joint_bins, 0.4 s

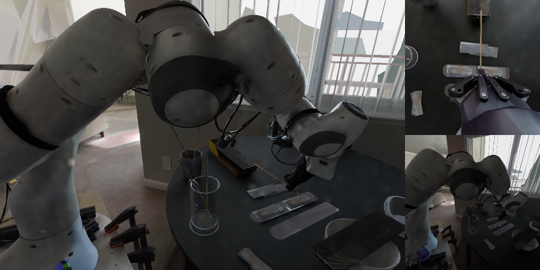R joints 132 -54 -142 -90 -8 129 83, 674 -120 87, 4 41 -91, 99 -12 -1, 4. Camera 52 -504 562, 51 76 -39, 83 -56 1

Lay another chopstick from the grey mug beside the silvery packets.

131 121 126 133 125 130 128 0
